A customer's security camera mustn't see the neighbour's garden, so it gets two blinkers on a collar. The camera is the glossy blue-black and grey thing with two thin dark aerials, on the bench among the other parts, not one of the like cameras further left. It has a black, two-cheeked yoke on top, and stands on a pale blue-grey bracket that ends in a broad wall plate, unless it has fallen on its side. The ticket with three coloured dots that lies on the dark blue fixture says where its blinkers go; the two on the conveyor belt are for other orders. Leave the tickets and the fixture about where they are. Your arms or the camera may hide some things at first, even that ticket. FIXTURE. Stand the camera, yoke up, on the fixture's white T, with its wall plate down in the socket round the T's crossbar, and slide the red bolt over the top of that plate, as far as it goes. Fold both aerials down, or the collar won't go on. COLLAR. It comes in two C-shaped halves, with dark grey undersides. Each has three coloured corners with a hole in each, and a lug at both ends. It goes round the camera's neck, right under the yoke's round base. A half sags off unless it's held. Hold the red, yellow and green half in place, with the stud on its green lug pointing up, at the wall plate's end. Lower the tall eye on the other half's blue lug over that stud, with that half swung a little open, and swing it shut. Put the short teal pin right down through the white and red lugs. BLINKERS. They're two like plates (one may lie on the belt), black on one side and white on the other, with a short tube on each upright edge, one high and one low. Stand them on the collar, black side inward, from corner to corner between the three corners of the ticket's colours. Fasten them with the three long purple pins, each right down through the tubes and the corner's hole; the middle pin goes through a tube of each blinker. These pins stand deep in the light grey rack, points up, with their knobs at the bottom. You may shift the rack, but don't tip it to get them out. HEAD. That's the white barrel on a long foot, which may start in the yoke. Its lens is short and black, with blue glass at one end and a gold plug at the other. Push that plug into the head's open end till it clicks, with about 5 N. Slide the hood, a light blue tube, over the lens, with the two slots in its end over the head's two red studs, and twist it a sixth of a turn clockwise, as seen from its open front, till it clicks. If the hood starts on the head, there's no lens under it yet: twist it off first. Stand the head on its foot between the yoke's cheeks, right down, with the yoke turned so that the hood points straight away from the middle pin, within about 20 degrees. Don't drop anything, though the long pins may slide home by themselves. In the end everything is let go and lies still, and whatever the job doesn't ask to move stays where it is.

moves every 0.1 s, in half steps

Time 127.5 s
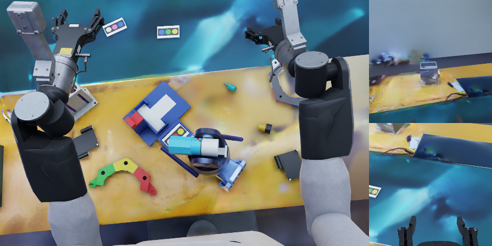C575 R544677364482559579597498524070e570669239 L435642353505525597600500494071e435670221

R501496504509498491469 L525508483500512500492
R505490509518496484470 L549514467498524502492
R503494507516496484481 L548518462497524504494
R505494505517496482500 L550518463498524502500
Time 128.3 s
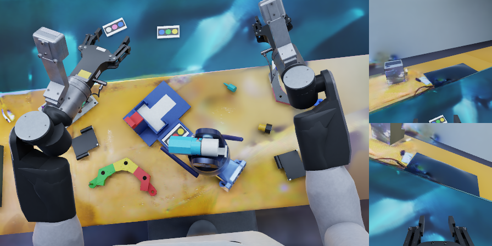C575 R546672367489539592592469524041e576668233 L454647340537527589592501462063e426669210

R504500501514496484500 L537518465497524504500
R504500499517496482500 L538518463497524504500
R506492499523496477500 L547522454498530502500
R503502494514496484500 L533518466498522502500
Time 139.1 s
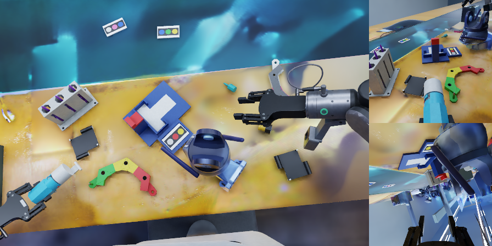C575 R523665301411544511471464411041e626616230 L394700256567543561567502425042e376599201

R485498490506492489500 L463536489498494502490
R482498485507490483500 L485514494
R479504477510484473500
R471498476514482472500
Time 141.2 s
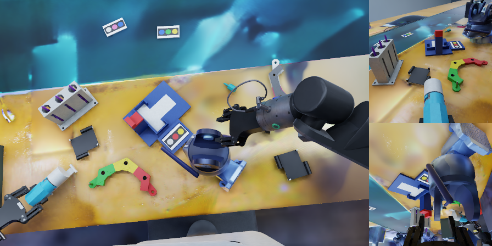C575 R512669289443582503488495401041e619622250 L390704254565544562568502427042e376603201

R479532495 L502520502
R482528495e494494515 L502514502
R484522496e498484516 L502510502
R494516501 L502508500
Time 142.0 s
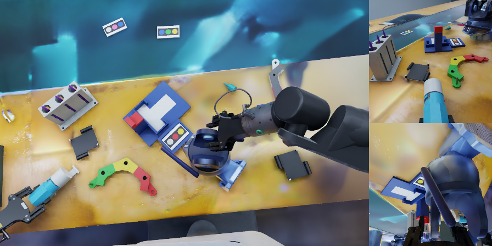C575 R506678288442581501488493401041e616622254 L390708254565544562568502427042e376608201

R497510504
R498504502
hold
hold
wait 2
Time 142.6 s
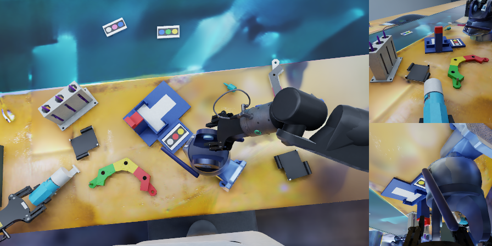C575 R506679289442582502488494401041e616621255 L391708254565544562568502427042e376608201

R500500502500500500460 L500500500500500500514
R500500500500500500460 L500500500500500500514
R500500500500500500473 L500500500500500500512
R500500502500500498477
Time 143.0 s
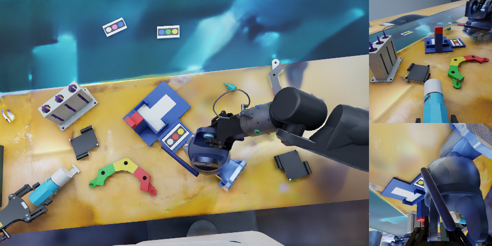C575 R506678288442582501489494401024e616621255 L391708254565544562568502427054e376608201

R500500502500500498477
R502500502500500500477
hold
hold
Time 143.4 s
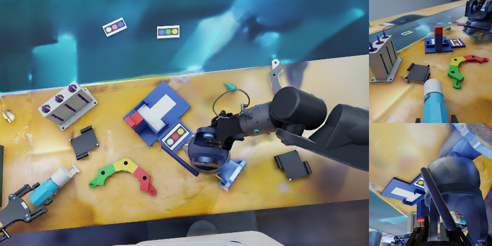C575 R506678289442582501489494401024e616621255 L391708254565544562568502427055e376607201

hold
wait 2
R499472510500506500490 L484490486
R497444520500512500490 L468478469
R489442519504508503490 L468482467
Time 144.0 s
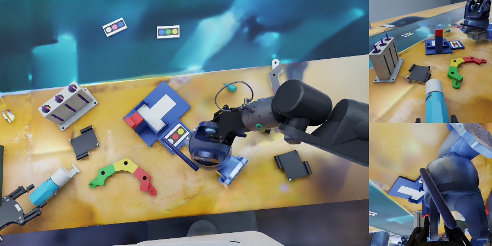C575 R507673292444582505482493402023e615621256 L387705252566543561568502426055e376606200

R485460534504518503490 L482484471
R488480525500514502490e494492515 L491482477
R485484534500518502490e489492521 L492468475
R491484545500524500490 L517462494500500498500
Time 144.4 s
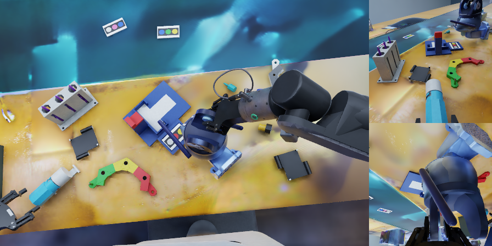C575 R505669299445583513468494405023e613621259 L386701250566543562568502426055e377604195

R487480547502524502490 L540456514e528484389
R485484534499522504490 L548446533504498499500e538488378
R487490518500514502490e492488515 L525450534506496503500e534494406
R487492518500514502490e495476520 L525456538508494501500
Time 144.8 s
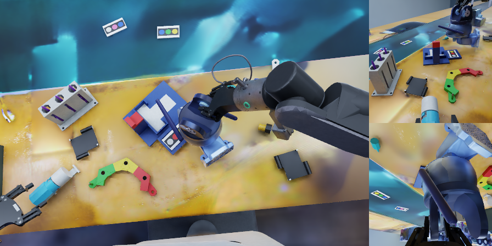C575 R504667305447582520456493411023e610623262 L393695254566542562568502426055e382603179

R491486531502520500490 L545470537505498497500
R490484539502522500490 L557468539505500497500e522514457
R487488518500512502490 L537480524e525526455
R487488520502514502490e495470520 L533474535507498497500
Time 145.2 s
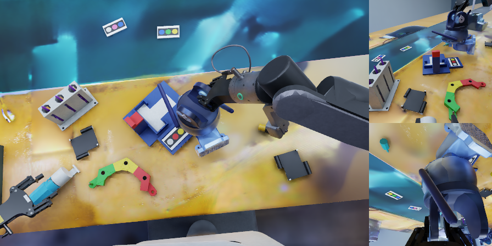C575 R503666312451582528442494418023e608621266 L403690260566540563568502427055e386605171

R486488524499520504490e493462523 L547476541505500497500
R491486533502522500490 L560476545505502497500e520530477
R491488521502514500490 L541484526e525540469
R488492514500512502490 L538482534507498495500
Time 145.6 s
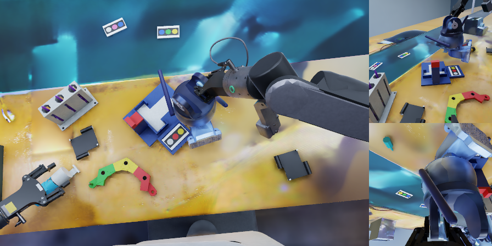C575 R502664317455582535432494427023e606617270 L412687267567538564568502427055e389610168

R487492518500520502490 L551486540507498497500
R486492524502522502490e478486523 L565486542505502497500e511534495
R486492512500512502490e486484516 L543490526e513534492
R490494513500514500490 L540490532505500495500
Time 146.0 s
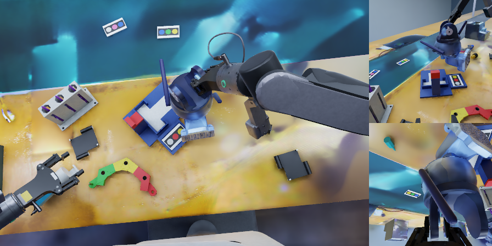C575 R501664321461582541422494437023e603616273 L421685274567535565569503427055e390614167

R490494517500520500490 L551498538
R486494516500522502490 L565496542505502497500
R486494510502512502490 L542496528
R487496508500512500490 L543500526
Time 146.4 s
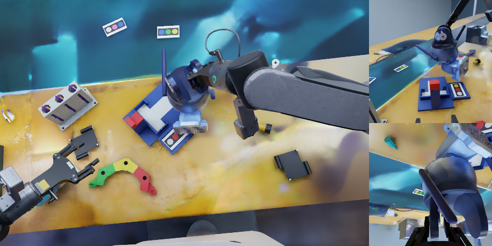C575 R500664324466582546415494447023e599616276 L430685280568533566568503427055e389617171

R488498512500520500490e477478521 L551506536503500496500e497532522
R486496512500520502490e477470523 L561502539505502495500e499538524
R491492509502514500490 L542500530
R488496512502522500490 L520498515
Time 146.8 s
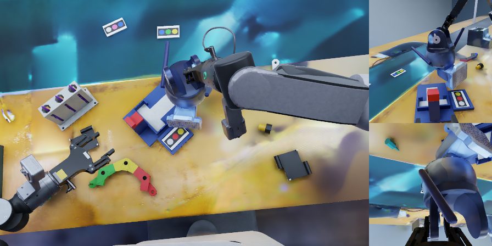C575 R499664328474582551408494462023e594612280 L440686287569530566569503427055e388623175

R484502512500532502490 L505500505
R479504507500534502490e449472531
R479508503500534502490e447442535
R483502508502534498490
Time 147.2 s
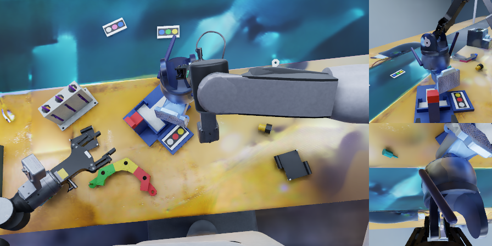C575 R497666329488583555401493489023e584606286 L440686287569530566568503427055e388623175

R483502508502534498490
R481504503502530498490
R486502502504526499490e436434513
R488500500504522499490e446448508
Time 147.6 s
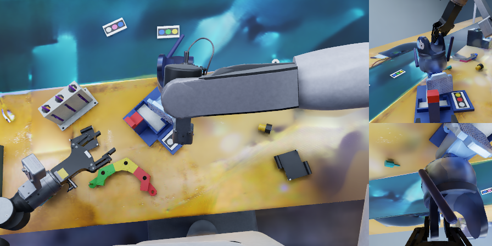C575 R494668329501583556401494512023e571594290 L440686287569530566568503427055e388623175

R488500500502520498490
R488504498502520500490
R488506496502522500490
R490504497500514500490e458464498
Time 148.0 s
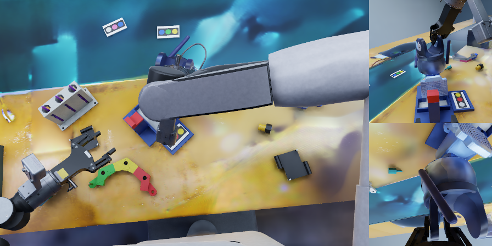C575 R493670329510583555404494526023e563590290 L440686287569530566568503427055e388623175

R492496501
R497492506
R498496502
hold
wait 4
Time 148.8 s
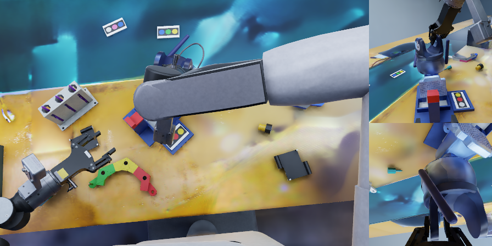C575 R493669329511582556404494528023e560586290 L440686287569530566568503427055e388623175

R489500490 L500500500500500500460
R482502483502498502490 L500500500500500500460
R480502483 L500500500500500500460
R484502486e475466492 L500500500500500500476
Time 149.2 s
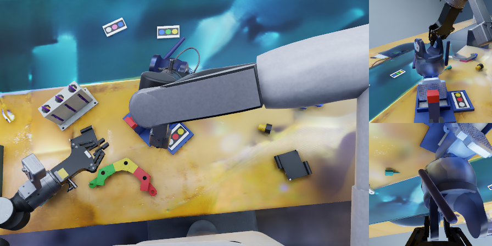C575 R489670326509583556404492527023e558586290 L440686287569530566568503427005e388623175

R491502491e475456490 L500500500500500500491
R496494501
R495500495
R491506491500500502490e479476493
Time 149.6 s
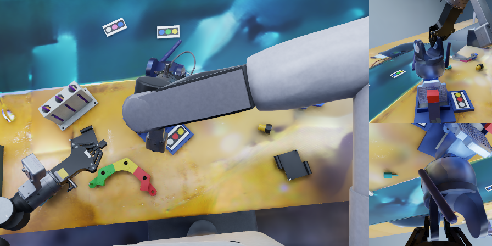C575 R488670324509583556404492527023e554581289 L440686287569530566568503427000e388623175

R492506489e475470490
R494498497
hold
hold
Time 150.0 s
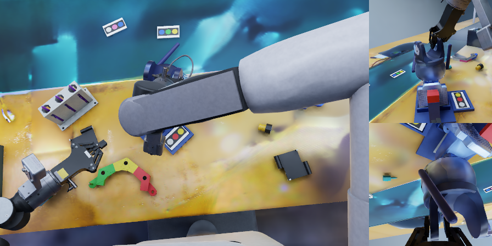C575 R486671323508582556404491527023e551577288 L440686287569530566568503427000e388623175

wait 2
R502508502
R501514504498498502490
R501518504
R505518505498500502490e498496498
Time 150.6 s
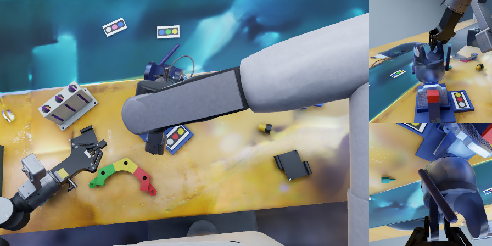C575 R486673324507583556404491526023e552578288 L440686287569530566568503427000e388623175

R504514503e494490497
R503508505500500502490
R503508507497500504490
R509512505495502503490
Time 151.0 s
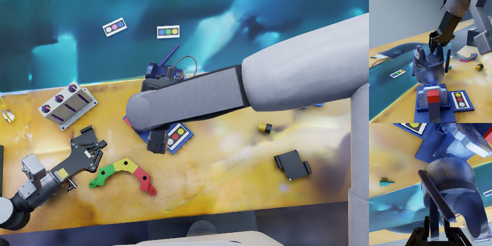C575 R487675324505584555404489526023e552578288 L440686287569530566568503427000e388623175

R509512505495502505490
R505508505
R504504501
hold
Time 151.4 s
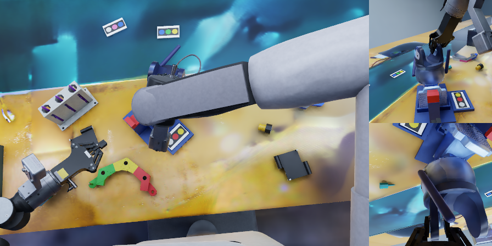C575 R488676325504585553405488527023e554579288 L440686287569530566568503427000e388623175

hold
R502502498498500500516
R502502498498500500516
R500502498498500500513
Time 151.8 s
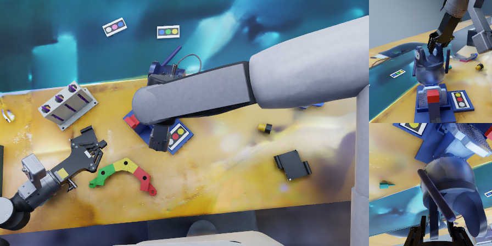C575 R488676325504585553404487527036e554579288 L440686287569530566568503427000e388623175

hold
hold
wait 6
R499486492 L520510519
R499470482 L541520540
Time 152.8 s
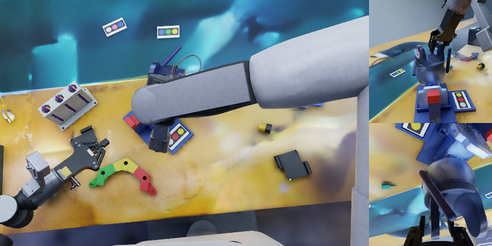C575 R488675324504586552405488527038e555578288 L442688289568531566569503427000e388625177

R497460479 L551518550
R498472488 L535508535
R497464481501498506500e514466488 L532504533
R497450467500498514500e531460484 L537508538
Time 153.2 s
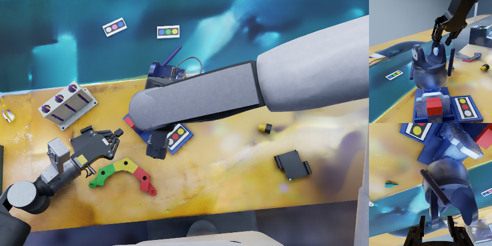C575 R487668319501586551405485527038e558574286 L450691297569531566568503427000e389634182

R494454473500496526500 L537500538
R493470479497494534500 L532494533
R499484478495496536500 L528496530
R497492475495496536500 L528496528
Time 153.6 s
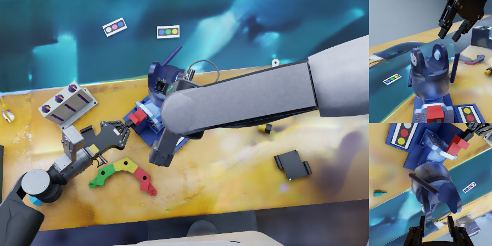C575 R485662314479584549410463524038e573574284 L456692303569531566568503427000e392640186

R498500473495496536500 L518496519
R500504474495496538500 L507496507
R500510474493496537500
R500516474493496535500
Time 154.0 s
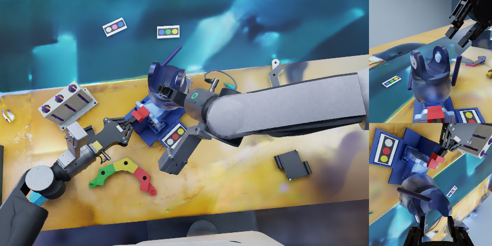C575 R484662310454576546423441522038e589584281 L458691304569530566568503427000e393642188

R502524472493496535500
R502530470493496535500
R502534472491496531500
R502536474492496527500
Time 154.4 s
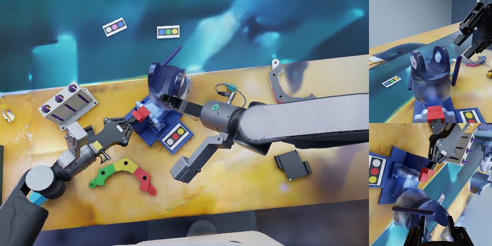C575 R482666305435564541439424521038e600594276 L458691305569530566568503427000e393642188

R503530482495498521500
R504526484494498515500
R502520488496498512500
R501518492498500512500
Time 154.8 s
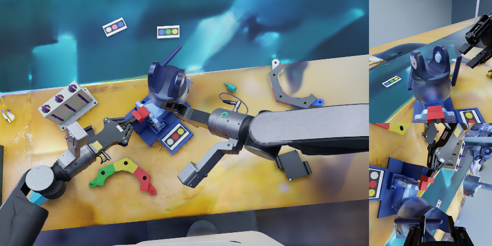C575 R482670303427556538448417522038e605600273 L458691305569530566568503427000e393642188

R501518492496500512500e512528490
R503520492497500510500
R501516494499500510500
R499512494499498506500
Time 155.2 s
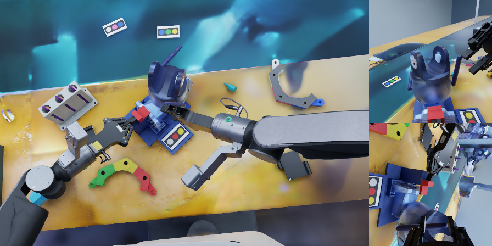C575 R482673301422551537454414523038e606604272 L458691305569530566569503427000e393642188

R501508496
hold
hold
hold
R480512511500500500462 L480478497492494497500
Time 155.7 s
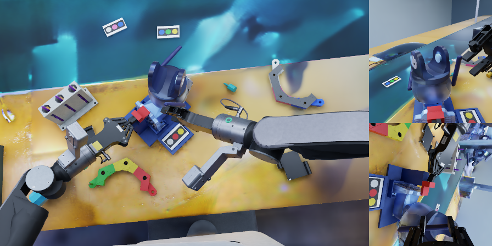C575 R482674302422551537454414523031e606605272 L457690304568530566569502428000e393641187

R460524525500502500462 L463456493487488492500
R482508530500500500476 L475450517485486492500
R512488528500498502495 L498456540481484491500
R525478534 L507450548485486490500
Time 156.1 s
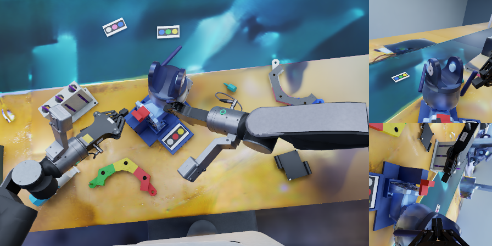C575 R479676306422551536455414523000e603606274 L454683308563535569576489436000e390638187

R531480539 L511448552485486490500
R535482539 L510452558482484487500
R531486537 L511456548485490490500
R535492539 L511460552483488490500
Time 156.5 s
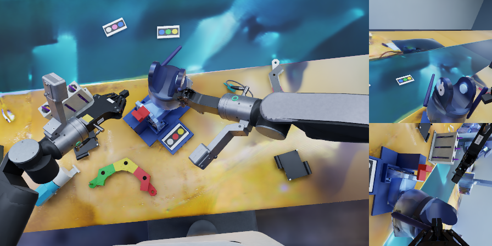C575 R485673312422550536455414523000e607603271 L455675317560539570580475446000e392643193

R542498544 L514462561476484486500
R549508553 L521462566474486482500
R547514551 L519466565474486482500
R546526549 L519476561472486482500e558550589
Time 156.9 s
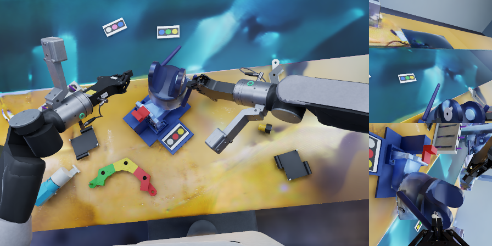C575 R495675322421550536455413523000e610603267 L459670330556549567582454465000e401654210

R542534546 L524480560472488482500
R537544540e500522500 L528490557470492482500
R532550533e495526503 L531494553471494480500e534504588
R525556526 L532500547471496478500e515486579
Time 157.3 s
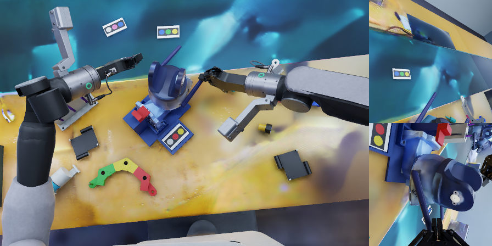C575 R501682329422550537455413523000e610605267 L464669339559554560576438481000e410659225

R521560521 L526512542468498481500
R514566512 L531520537469502479500
R509568507 L535522535471504478500e503468565
R502560500 L534528529471506478500e493460562
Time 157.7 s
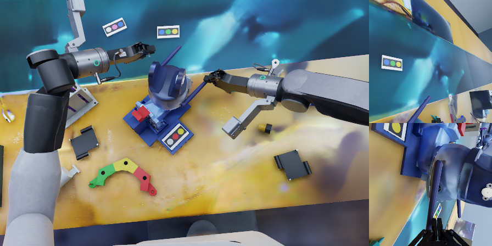C575 R505695333422550538456413523000e607611270 L473674346570556544563422498000e414655241

R499554496 L525534526473510480500
R495546493 L529538522475512478500
R495542493 L538540520475512474500
R497524495 L546540519482508483500e519466551
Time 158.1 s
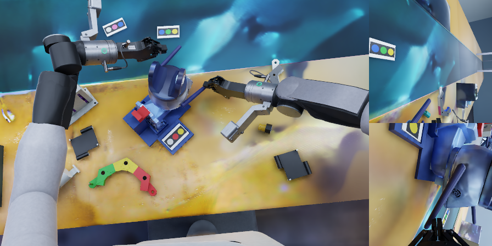C575 R505703332422550537455413523000e604615272 L479681350582550529550414506000e418650251

R498510498 L548544521491504495500e520474541
L533524511
L517532508
L510546514
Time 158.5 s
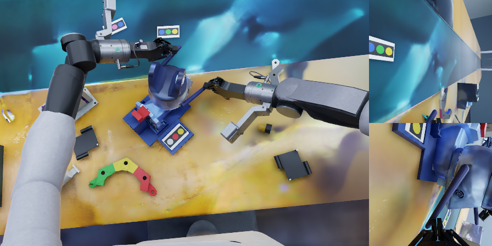C575 R505704332422550537455414523000e603615272 L486689353583549526548413508000e421646257

L509536507e500482516
L503532505e492480513
L493538503
L494540499
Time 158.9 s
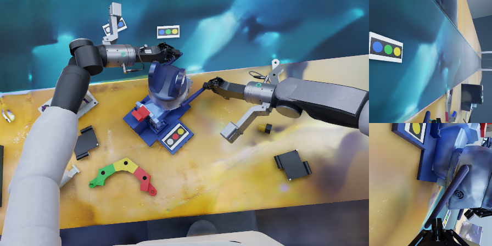C575 R504704332422550537455414523000e603615272 L487697354583549526548413509000e422644260

L500526500
L498522500
L498518500
L496516499e493488507
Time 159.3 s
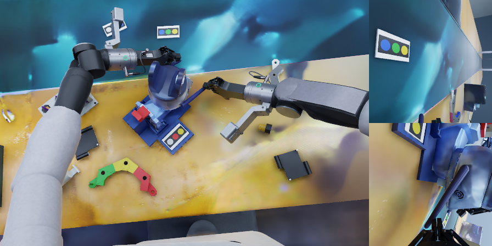C575 R504704332422550537455414523000e603615272 L488701354584548526548413509000e423643261

L496514499e493486507
L490518499
L492520497
L495518495
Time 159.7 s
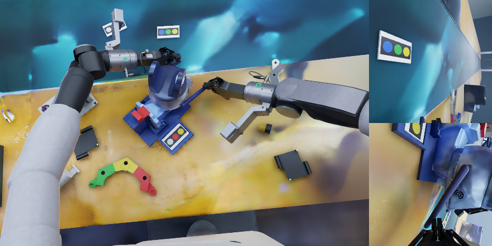C575 R504704332422550537455414523000e603615272 L487702354584548527547412508000e423642262

L497514493
L497512492
L497512492
L497512493
L497512493
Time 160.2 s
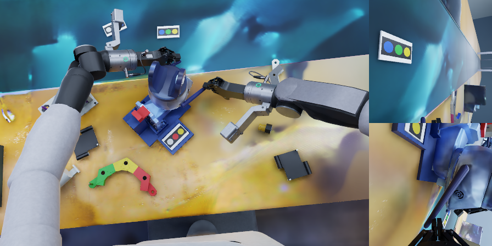C575 R504704332422550537455414523000e603615272 L487703355584548527547412508000e423642262

L497512493
L499510492
L499510492
L499510494
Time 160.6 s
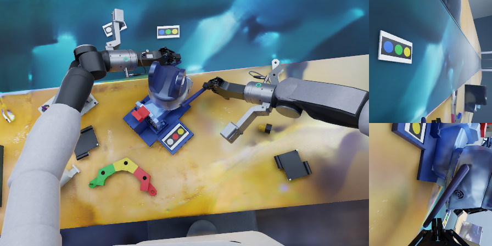C575 R504704332422550537455414523000e603615272 L487703354584548527548412508000e423642262

L497510493
L497510493
L499508494
L499508494
L497508493
L497508493
L499508494
R526468490501500496540 L475468488500500502500
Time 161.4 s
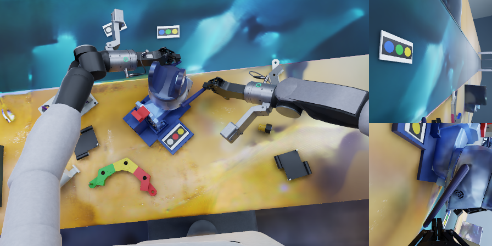C575 R505704331422551537454414523004e604614272 L486703353583549526548413509000e422642261

R553436479501498492540 L454426485502500502500
R556448492502496486540 L463402505514498498500
R544478502503494482521 L491406519521496497500
R534492503503492480508 L506416517519496497500
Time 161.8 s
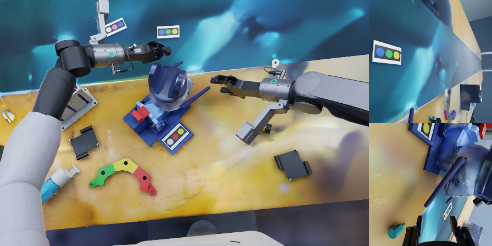C575 R515697329427560534444420521048e611607266 L481688353582548530549413503000e412642255

R522494503502494486500 L502440512514498498500e473480494
R520494503502494486500 L502438512516498498500e469478493
R528500500503492482500 L503428510520500501500
R532498503503492480500 L508412511524500499500
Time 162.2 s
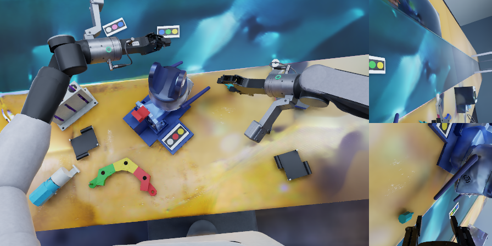C575 R521698329434568531433427516049e612604266 L482677354582544536549413494000e407639253

R520498503502496488500 L505436511516498498500
R522496501502494486500 L506438501521500497500
R535502499501490476500 L509426493529504496500
R532498505503492478500 L510428489527504496500
